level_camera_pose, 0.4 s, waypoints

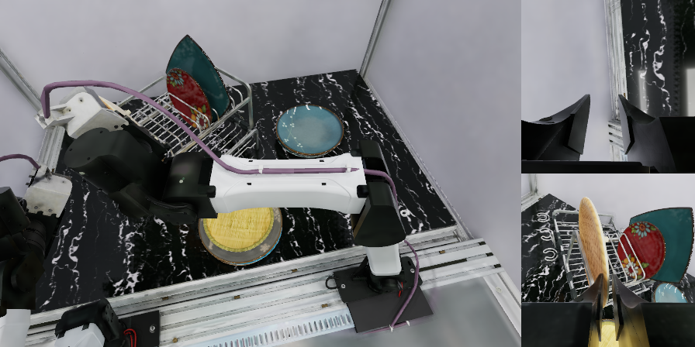R -222 383 353, -43 13 89, 80 -41 44, 6. L -463 516 216, -57 54 62, 73 67 8, 35. Camera 716, 0 82 57, 100 0 0
R445596338457513589580459544006 L384629304443554562573567508035

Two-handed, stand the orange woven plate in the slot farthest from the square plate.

R441601338452516586577461550000 L384629304443554562573567508036
